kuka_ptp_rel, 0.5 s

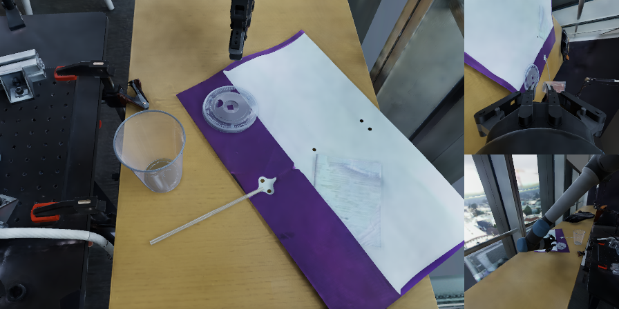R joints -160 -28 71 -84 -141 57, 588 149 79, -20 -89 -41, -8 -40 91, 25. Camera 543 -304 555, 4 46 -89, 100 -7 2

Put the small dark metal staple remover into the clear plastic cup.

PTP_REL {A1 -6.63, A2 -9.23, A3 14.24, A4 -14.13, A5 14.31, A6 -2.01}
GRIP(25.1)
